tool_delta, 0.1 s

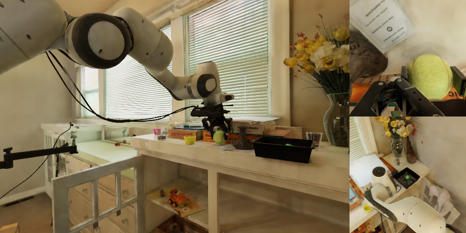R 208 129 798, 22 94 27, -77 0 64, 63. Camera 164, 0 3 100, 100 2 0

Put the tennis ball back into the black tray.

R502500500500500500460
